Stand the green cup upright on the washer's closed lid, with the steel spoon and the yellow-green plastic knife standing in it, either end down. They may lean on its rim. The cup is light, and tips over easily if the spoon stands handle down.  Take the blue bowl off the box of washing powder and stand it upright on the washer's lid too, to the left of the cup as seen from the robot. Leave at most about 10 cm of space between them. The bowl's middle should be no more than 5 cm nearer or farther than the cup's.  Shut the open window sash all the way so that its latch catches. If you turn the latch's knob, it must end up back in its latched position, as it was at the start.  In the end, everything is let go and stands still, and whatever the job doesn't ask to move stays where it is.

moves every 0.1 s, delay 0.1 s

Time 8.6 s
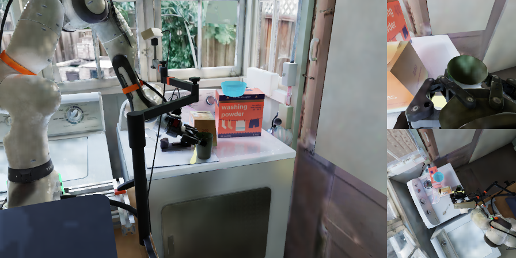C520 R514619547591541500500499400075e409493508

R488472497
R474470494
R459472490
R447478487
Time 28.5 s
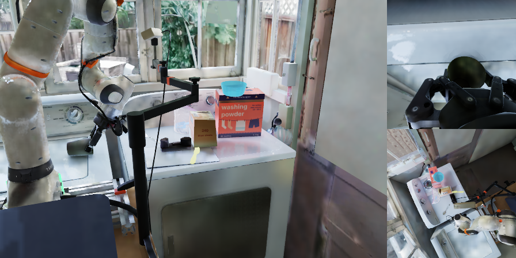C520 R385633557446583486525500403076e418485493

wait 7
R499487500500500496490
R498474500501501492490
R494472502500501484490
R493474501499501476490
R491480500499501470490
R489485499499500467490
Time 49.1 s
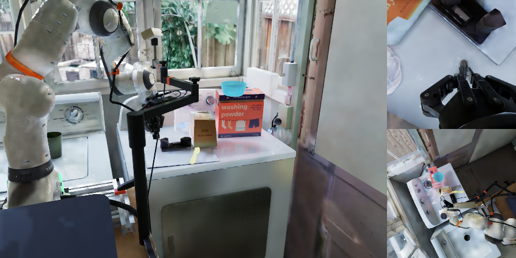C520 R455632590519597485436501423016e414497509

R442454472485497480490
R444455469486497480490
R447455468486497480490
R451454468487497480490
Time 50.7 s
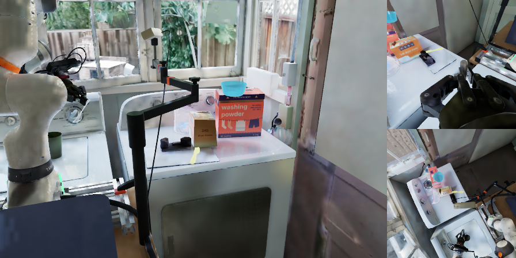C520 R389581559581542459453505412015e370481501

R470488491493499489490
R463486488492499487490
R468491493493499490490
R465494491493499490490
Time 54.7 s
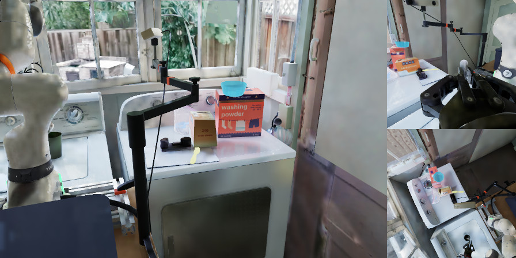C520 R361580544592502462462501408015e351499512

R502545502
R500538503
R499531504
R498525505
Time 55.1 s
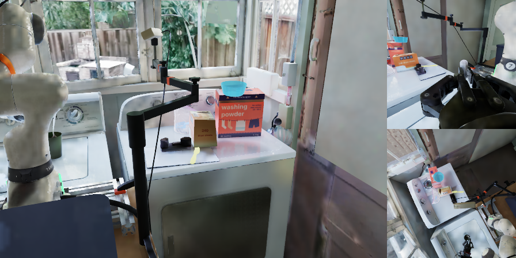C520 R362591544592500462462500408015e349505516

R498521505
R498519504
R499519504
R500519504
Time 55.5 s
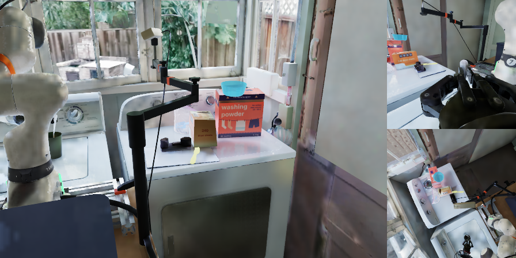C520 R362596544592501461461500408015e349508518

R500519504
R500517503
R500514503
R500511503
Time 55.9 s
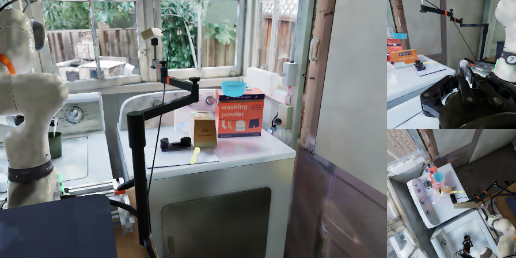C520 R362598544592501461461500408015e348510519

R500509504
R500508504
R500507503
R500505502
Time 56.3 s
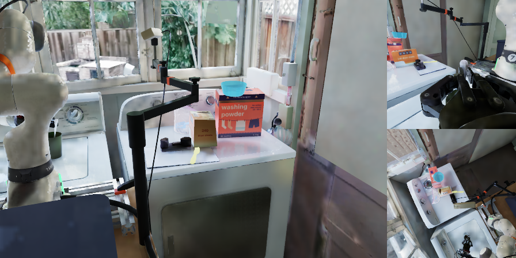C520 R362600544592501461461501408015e348510519

R500503501
hold
hold
hold
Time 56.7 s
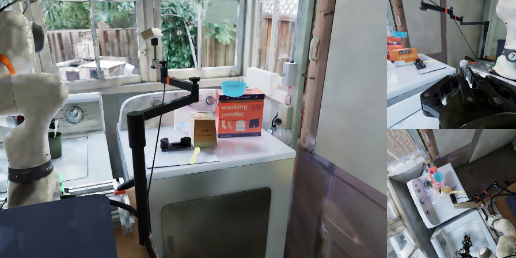C520 R362601545592501461461501408015e347511519

R500499501499500500531
R501499501499500500531
R501499500499500500530
R501499500499500500520
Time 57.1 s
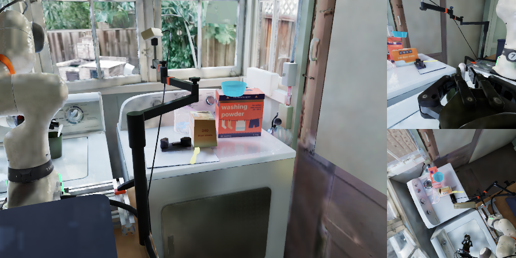C520 R362601545592501461461501408029e347511519

R500499500499500500512
hold
hold
hold
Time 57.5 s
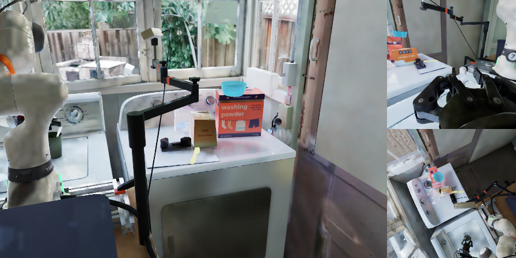C520 R362601545592501461461500408046e347511519

hold
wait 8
R496485502501504499500
R492471504502507498500
R505462499505514497500
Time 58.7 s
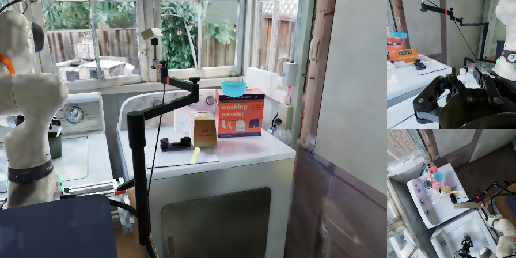C520 R362599545592500460460501408046e347511519

R519459492507520497500
R533464487509522498500
R542471484510523498500
R540480483509519498500
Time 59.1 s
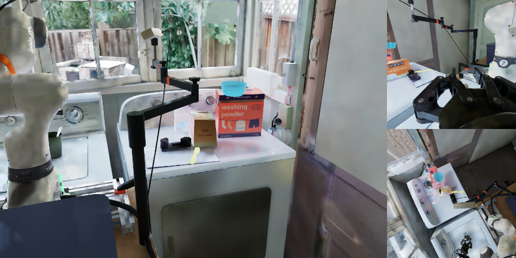C520 R366588545584498446446507416046e351508519

R542486480509518497500
R542491479509518497500
R539495480509516497500
R541499481510516498500
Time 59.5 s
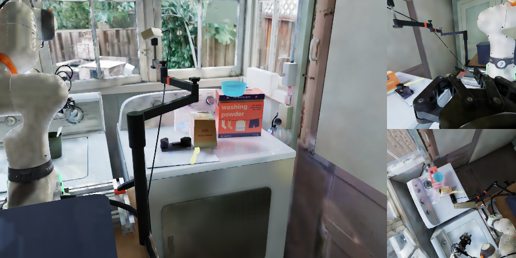C520 R379583543573499431432514428046e359503519

R543502482511516498500
R543504482512516499500
R544507483512516499500
R545509484512516499500
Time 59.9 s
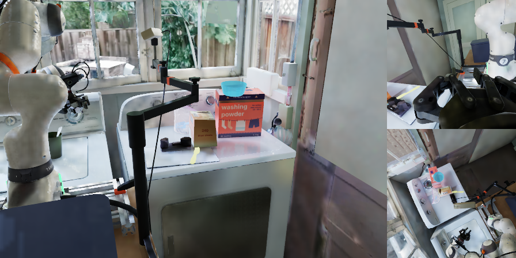C520 R392583541562502421423520440046e367500519

R545510485512516499500
R531509487510512499500
R530510488510512499500
R531512489511512499500
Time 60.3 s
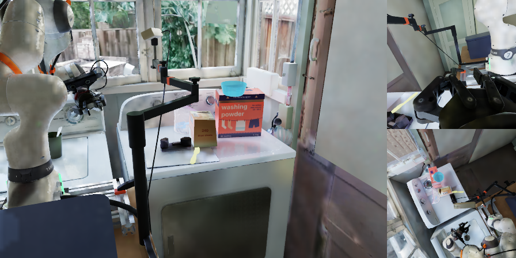C520 R406584539550507414416526453046e374498519

R536515490512513499500
R528512490510511499500
R530513491510511499500
R531515493511512499500
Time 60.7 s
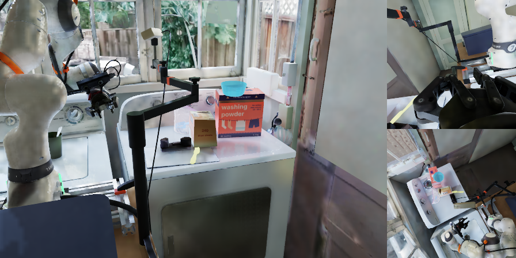C520 R416587538541512410412529463046e380498519

R536517494512513499500
R527514495510511500500
R529515497511511500500
R531517499511511500500
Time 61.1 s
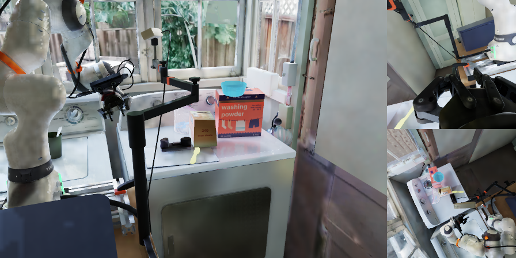C520 R427590536533518407409532474046e385498519

R536520500511512499500
R527517500509510500500
R529520500509511500500
R532522502509511500500
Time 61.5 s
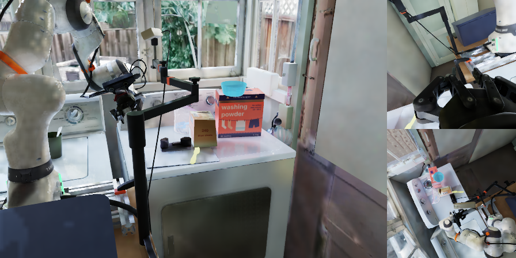C520 R438592536525525406408535485046e391498519

R535524503509511500500
R529521503508510501500
R526520503508509501500
R522519504507508501500
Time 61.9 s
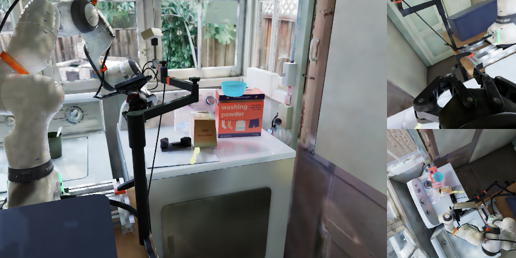C520 R448596536517531406407537496046e396500519

R519518504507507501500
R517517504506506501500
R514516503505505502500
R512514503505505502500
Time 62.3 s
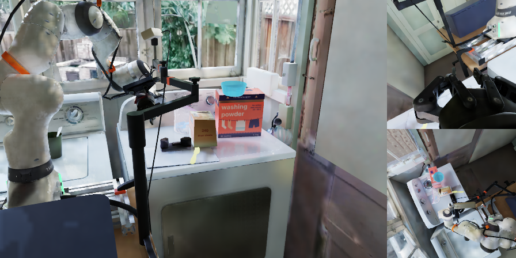C520 R454599536512535407407537502046e400502520

R510514503505504501500
R509513503505504501500
R509513502504504501500
R509513502504504501500
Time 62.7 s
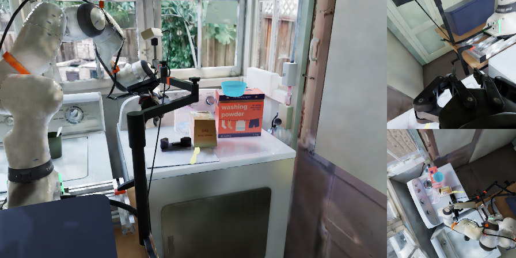C520 R457600536510537408407537505046e402504520

R507512502504504501500
R505511502504503502500
R502510501503503502500
R501509501503502501500
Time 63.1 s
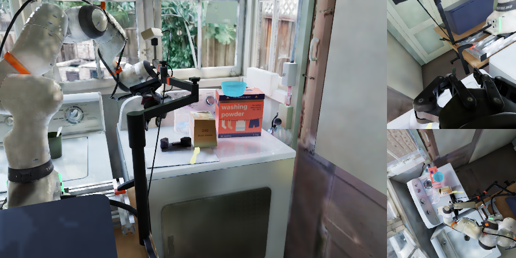C520 R459601537508538408407537507046e403505520

R500509501503502501500
R500509501503502501500
R501508500502502501500
R501505500
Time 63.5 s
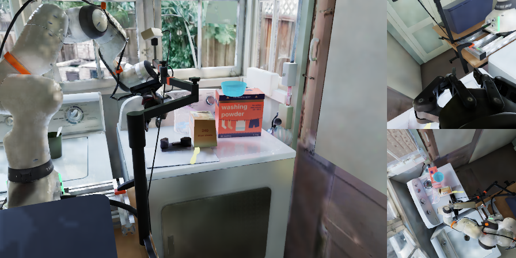C520 R459602537507539408407536508046e403505520

R500503500
hold
hold
hold
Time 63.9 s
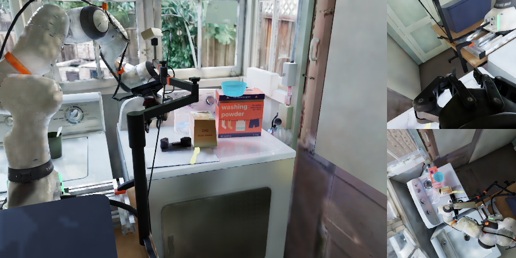C520 R459603537506540409407535510046e404506521

hold
hold
hold
Re487502505
Re473505511
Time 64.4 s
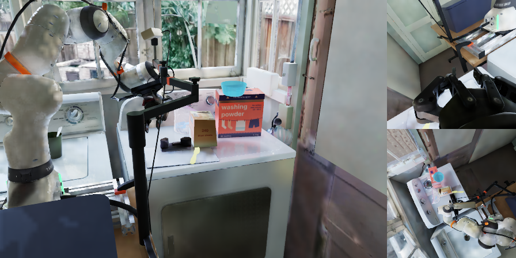C520 R459603537506540409407535510046e403506521

Re461510516
Re453515519
R500500500499497499500e452519519
Re453523518
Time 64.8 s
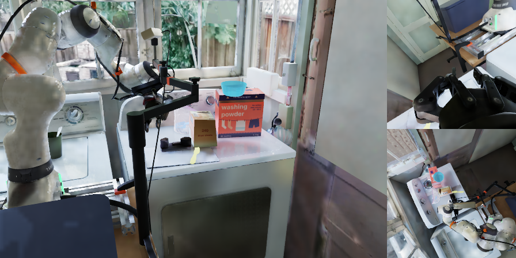C520 R458603537505541409407535511046e395508524

R503501498e456526516
R504500498e460529515
R504499499e463532513
R503499500e464535512
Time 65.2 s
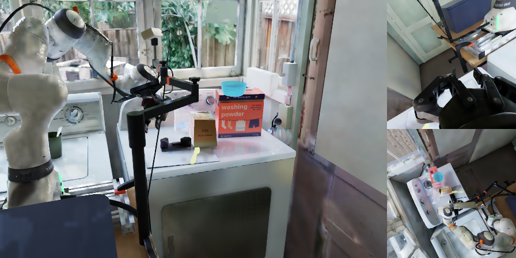C520 R458603537506540408407536509046e382515529

R501499502e465538511
R500499502e466541509
R499499502e469544508
R498499501e472547507
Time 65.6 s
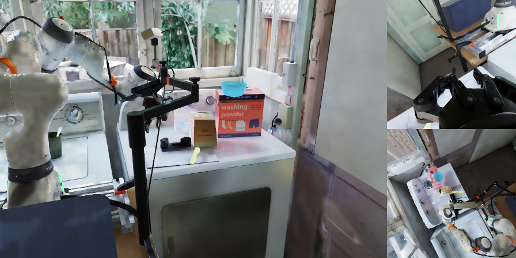C520 R459603537506541409407536510046e372525532

R498499500e476549505
R498498500e480551503
Re484552502
Re489553500
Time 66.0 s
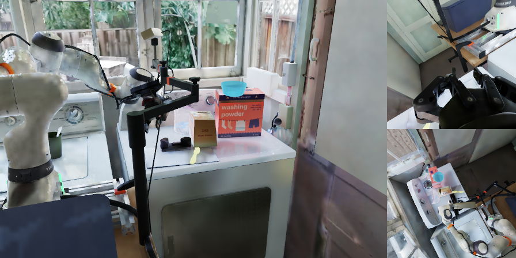C520 R459603537506541409407536509046e364539534

Re492553499
Re496540498
hold
hold
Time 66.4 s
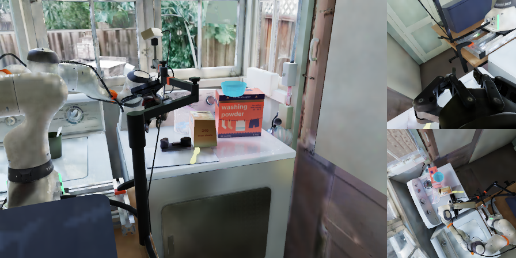C520 R459603537507539408407536509046e362552534

R498499501
R497498501503502502500
R497498501503502502500
R497500501
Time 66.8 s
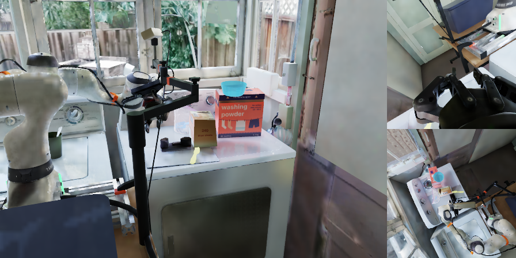C520 R459603537507539408407537508046e362556533

R498501500
R498502500
R499502499
R499502499
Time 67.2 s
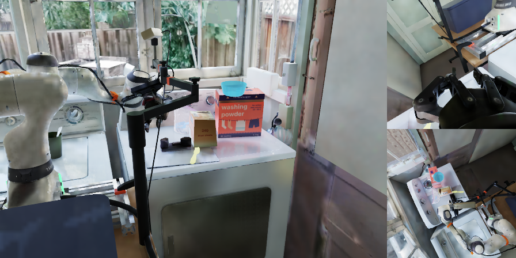C520 R459602537507540408407536509046e362555533

R499502499
R500502499
hold
hold
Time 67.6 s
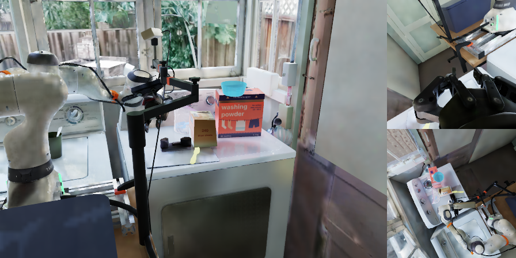C520 R459603537505541409407534510046e362554534

hold
hold
hold
R514507502506499500500
R527515503512498503500
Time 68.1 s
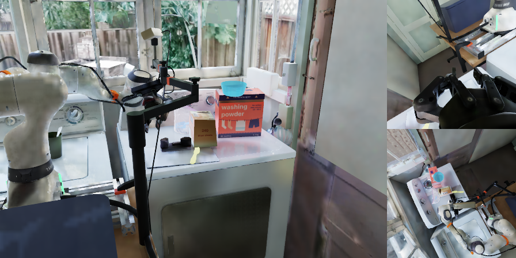C520 R459603537505541409407534510046e362553534

R528517503513498504500e516474504
R533520502516499506500e522466505
R534522504519499508500
R529518505518499508500
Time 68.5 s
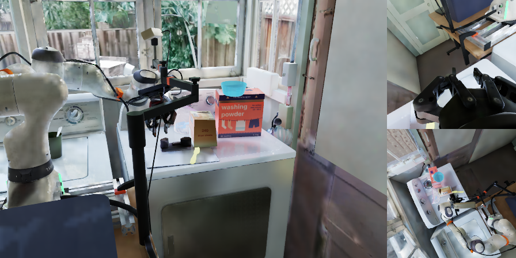C520 R468609537506551414406531512046e366550535

R531520506519499508500
R534523506520498509500e528473501
R531522505518497508500e526478501
R533524504519497509500
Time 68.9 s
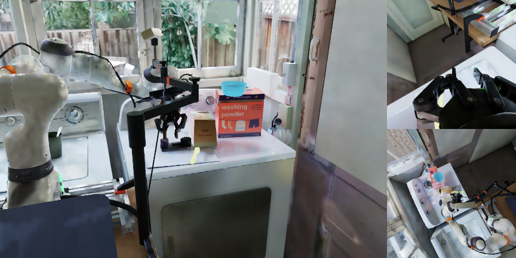C520 R478614539503566425404523517046e374542536

R534524504520496509500
R531522504518496509500
R530520501517496508500
R527518501516495507500
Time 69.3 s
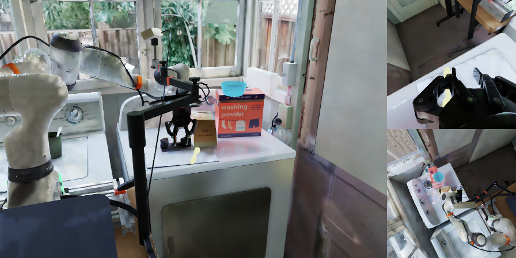C520 R488621540499579439403514519046e383537535

R523516500515495506500
R519514500513495505500
R515511498512495504500
R513509498511495504500
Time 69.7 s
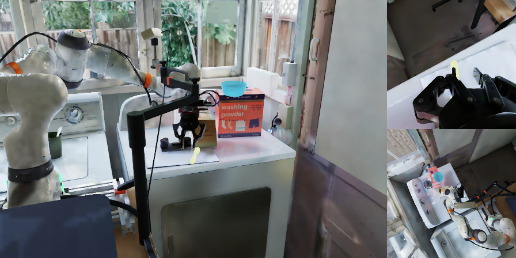C520 R495625540496587450402507519046e389535535

R511508496511495503500
R511508496510495503500
R511507495510495503500
R511507495509495503500
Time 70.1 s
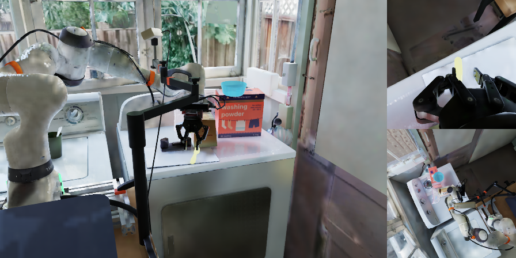C520 R498627540496591459402503518046e391532534

R509506495508496502500
R507505495505496502500
R504504495503496501500
R503504496502496501500
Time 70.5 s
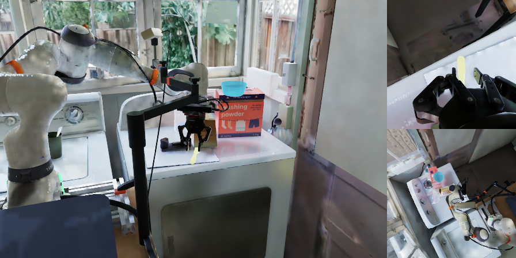C520 R499628540494593465402501518046e393531533

R503504496502496501500
R504503496501496500500
R504502495501497500500
R503502496
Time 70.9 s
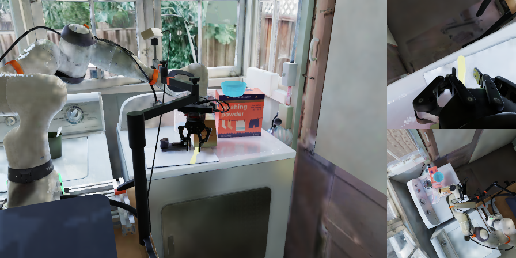C520 R500628540494594466401500516046e393530533

R502501498
hold
hold
hold
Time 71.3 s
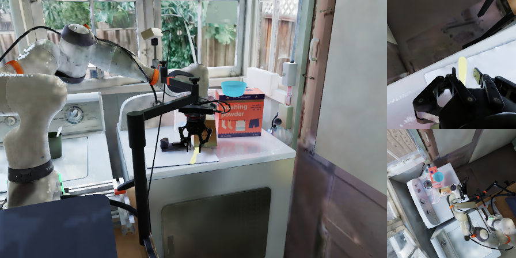C520 R500629539495594466401500515046e393530533

R500506499502500499491
R499511499505499499491
R498515497506499499493
R497515496505499499500
R495512497505500499500
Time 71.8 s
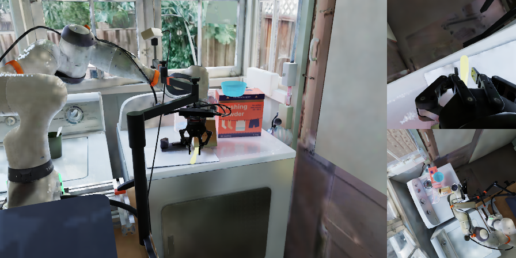C520 R501632539496596471401500514036e393531533

R495510499505500499500
R495507500504499500500
R495505500
R495503500
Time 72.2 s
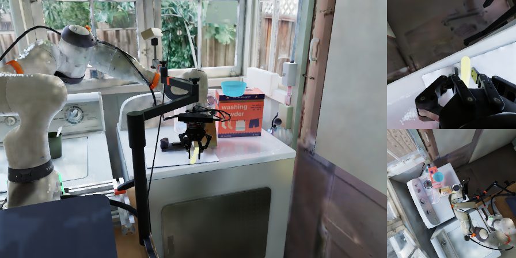C520 R500635538497597475401500514036e393531534

R496502501
R496502501
R497502502
R497502501
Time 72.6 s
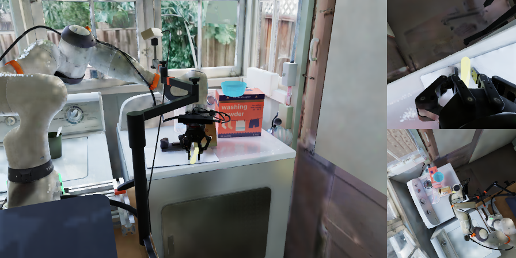C520 R500636538497597475401500513036e392531534

R497501501
R498500501
R498500501
R498500501
R498500501
R498500501
R498499501
hold
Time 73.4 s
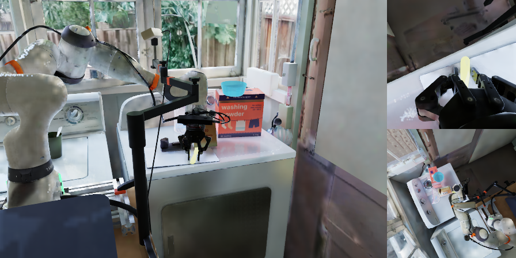C520 R500637538497597476401500513036e392531534

R499499500500500500465
R499500499500500500465
R500500499500500500467
R500500499499500500477
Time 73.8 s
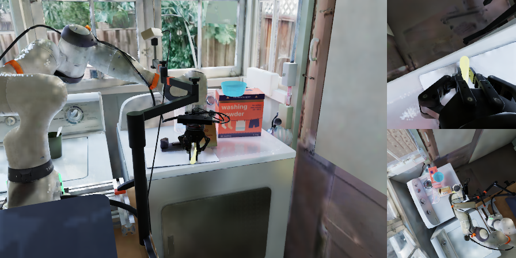C520 R499637538496597476401500513023e392530533

R500500500499500500479
R500500500499500500479
R500500500499500500479
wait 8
R506487493493502499490
R511475487487503498490
R517465491481505497490
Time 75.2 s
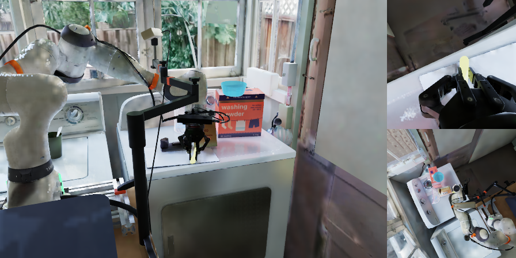C520 R499636537497596473401500513021e392530533

R523460497477506495490
R518459500475505494490
R511460499473504493490
R491461494472502493490
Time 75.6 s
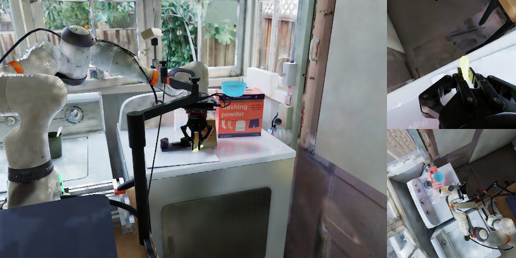C520 R502623537498589455402506516021e393532534

R475460490471500494490
R464464490474498494490
R459467491478496494490
R458471491481496495490
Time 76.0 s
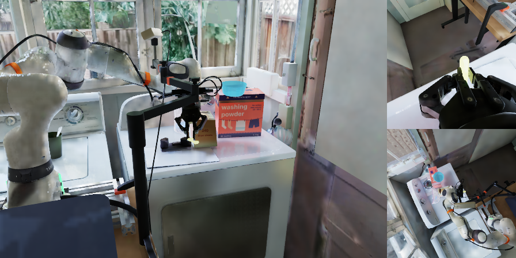C520 R496612535502575434402514512021e387536535

R469479489487498496490
R469480489489498496490
R468480488489497496490
R462477489488496497490
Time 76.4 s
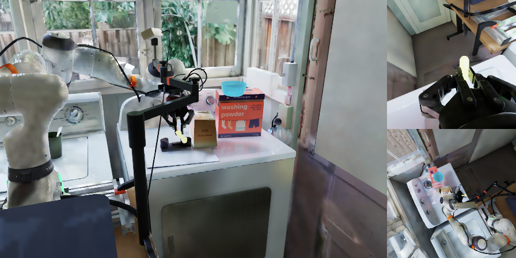C520 R485606535508565425402518505021e375538535

R468481492491497497490e465498494
R465481494491496497490e463497492
R463481494491496498490
R458479495491496498490
